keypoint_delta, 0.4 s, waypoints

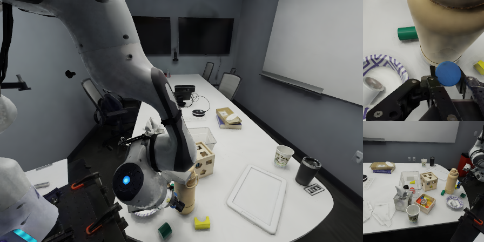R -32 533 362, 23 86 47, 83 8 -55, 29. Camera 657, 0 46 89, 100 0 0

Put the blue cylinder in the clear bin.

R502344502523501483476497515
